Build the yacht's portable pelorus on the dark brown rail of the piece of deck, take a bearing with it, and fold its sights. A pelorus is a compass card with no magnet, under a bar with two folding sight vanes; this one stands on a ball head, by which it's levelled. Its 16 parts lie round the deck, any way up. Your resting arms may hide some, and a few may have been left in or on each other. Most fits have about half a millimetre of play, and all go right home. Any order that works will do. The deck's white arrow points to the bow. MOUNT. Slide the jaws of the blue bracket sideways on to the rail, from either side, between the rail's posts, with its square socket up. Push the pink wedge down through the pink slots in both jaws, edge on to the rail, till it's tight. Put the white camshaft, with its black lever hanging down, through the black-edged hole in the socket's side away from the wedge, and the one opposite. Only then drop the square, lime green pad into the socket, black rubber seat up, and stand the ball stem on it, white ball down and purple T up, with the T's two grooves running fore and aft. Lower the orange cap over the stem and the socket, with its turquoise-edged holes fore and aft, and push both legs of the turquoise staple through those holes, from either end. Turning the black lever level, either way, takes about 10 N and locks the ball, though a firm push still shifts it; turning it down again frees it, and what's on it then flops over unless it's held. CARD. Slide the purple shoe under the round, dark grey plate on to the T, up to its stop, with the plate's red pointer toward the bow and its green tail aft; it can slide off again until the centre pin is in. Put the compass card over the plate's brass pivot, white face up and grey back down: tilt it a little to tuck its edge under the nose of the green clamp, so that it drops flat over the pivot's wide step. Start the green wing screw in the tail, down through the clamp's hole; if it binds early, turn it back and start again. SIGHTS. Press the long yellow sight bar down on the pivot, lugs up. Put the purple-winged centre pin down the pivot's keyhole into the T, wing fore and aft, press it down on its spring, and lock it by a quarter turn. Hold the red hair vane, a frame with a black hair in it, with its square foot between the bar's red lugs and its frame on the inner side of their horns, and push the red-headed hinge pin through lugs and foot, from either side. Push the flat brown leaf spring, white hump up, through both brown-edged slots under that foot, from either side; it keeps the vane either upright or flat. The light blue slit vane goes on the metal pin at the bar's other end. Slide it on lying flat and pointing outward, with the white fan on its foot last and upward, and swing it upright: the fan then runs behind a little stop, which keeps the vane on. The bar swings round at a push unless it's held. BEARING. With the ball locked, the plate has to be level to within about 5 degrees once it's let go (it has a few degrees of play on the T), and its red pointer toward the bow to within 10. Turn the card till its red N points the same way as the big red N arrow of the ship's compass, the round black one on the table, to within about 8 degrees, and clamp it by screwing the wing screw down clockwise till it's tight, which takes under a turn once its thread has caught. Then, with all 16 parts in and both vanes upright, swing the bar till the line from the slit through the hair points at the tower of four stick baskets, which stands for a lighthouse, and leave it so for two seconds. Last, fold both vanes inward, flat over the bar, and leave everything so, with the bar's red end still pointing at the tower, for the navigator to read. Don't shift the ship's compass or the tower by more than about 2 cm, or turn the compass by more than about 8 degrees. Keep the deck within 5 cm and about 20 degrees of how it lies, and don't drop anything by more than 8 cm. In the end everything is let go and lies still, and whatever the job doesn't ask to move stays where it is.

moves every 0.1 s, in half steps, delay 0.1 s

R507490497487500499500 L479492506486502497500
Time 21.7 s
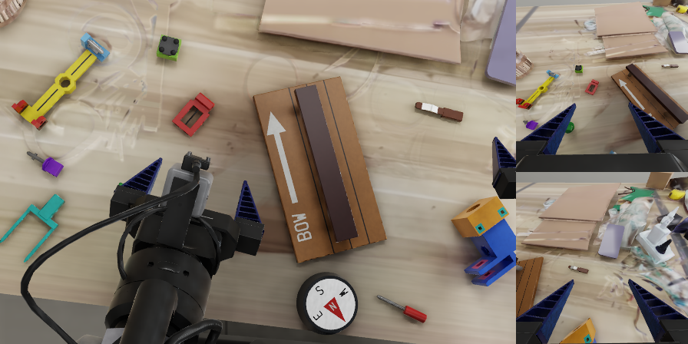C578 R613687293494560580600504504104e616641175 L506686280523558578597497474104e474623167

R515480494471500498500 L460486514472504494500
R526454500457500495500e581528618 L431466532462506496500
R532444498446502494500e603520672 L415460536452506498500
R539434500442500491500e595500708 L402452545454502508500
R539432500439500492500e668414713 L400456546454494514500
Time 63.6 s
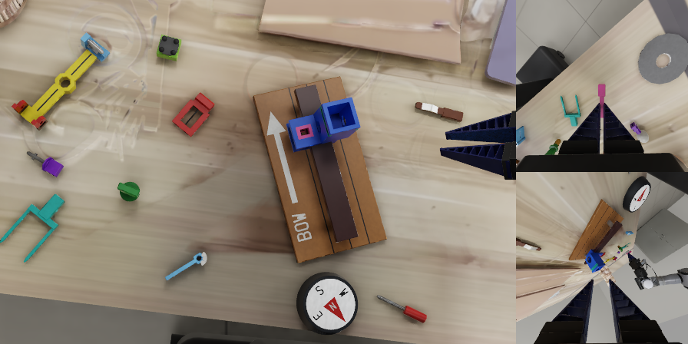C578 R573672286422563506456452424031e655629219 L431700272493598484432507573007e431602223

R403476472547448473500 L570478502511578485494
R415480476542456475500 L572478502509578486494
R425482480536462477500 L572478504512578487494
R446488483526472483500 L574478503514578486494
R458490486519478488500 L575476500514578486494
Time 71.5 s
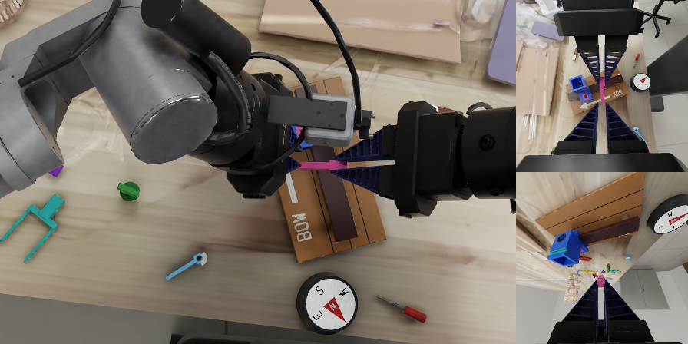C578 R544676280438578506490500400012e642633236 L533670282560580494491499400016e440608247

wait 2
L513512499
L521520498
L518518497
L513516499
L511516500
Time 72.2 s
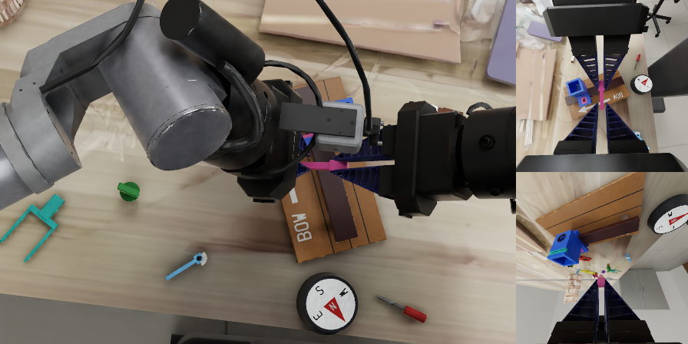C578 R544676280438578506490500400012e642633236 L536673281560579494490500401016e442612247

L511514500
L510510503
L507506502
L505506502
L507506502
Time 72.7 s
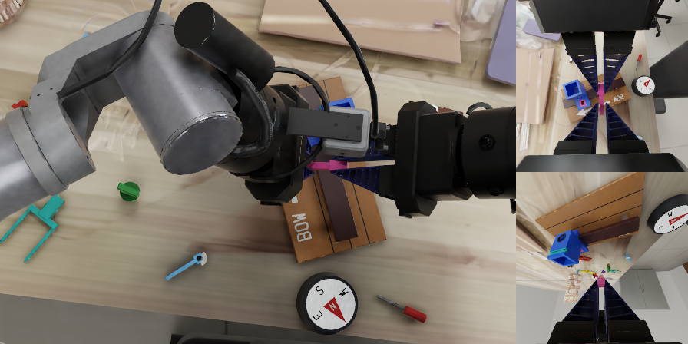C578 R544676280438578506490500400012e642633236 L538676280560580493490499401016e444614248

L507508502
L507508502
L505506502502498499485
L503502503502498499485
L502500499500500500494
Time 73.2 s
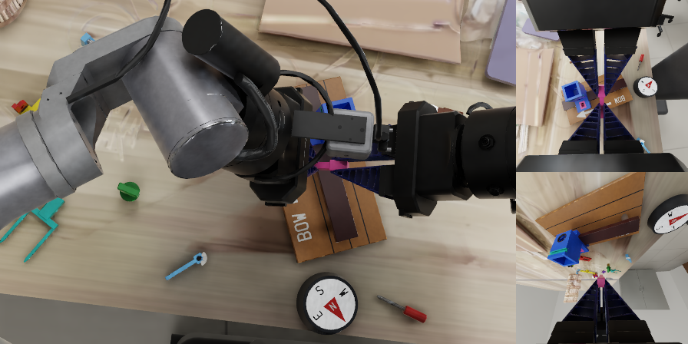C578 R544676280438579506490500400012e642633236 L539678281560580494490500400007e445615248

L500500500500500500494
L500500500499500498494
hold
hold
hold
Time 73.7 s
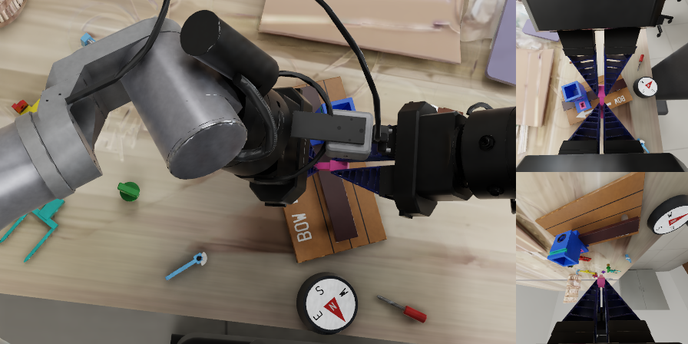C578 R544676280438579506490500400012e642633236 L539678281561579494490500400007e444616248

hold
R501498502501500502514
R501498502501500502512
R501500502502500499510
hold
hold
